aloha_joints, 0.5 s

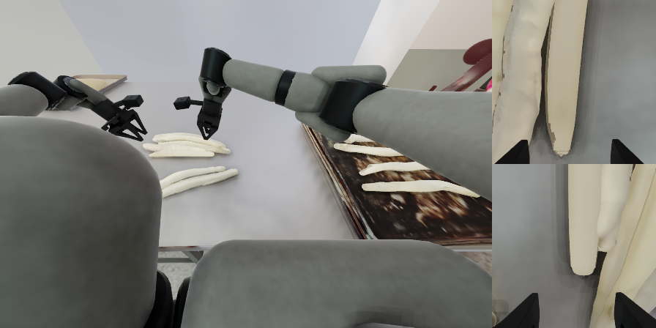R joints -75 -9 -56 -70 9 63 -66, 516 202 116, 1 33 -95, 100 0 0, 37. L joints -51 69 -31 -66 18 -11 -94, 511 440 114, 7 -47 -88, -99 -13 0, 40. Torso joints 577. Base. Camera 66 61 422, 70 0 -72, 0 -100 0
[-0.884, 1.206, -0.544, -1.146, 0.309, -0.194, -1.639, 0.44, -1.306, -0.156, -0.974, -1.230, 0.161, 1.106, -1.144, 0.41, 0.577, 0.000, 0.000, 0.000]

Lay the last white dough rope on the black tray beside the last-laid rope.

[-0.794, 1.126, -0.501, -1.048, 0.238, -0.284, -1.613, 0.46, -1.175, -0.165, -1.018, -1.222, 0.140, 1.077, -1.041, 0.42, 0.577, 0.000, 0.000, 0.000]
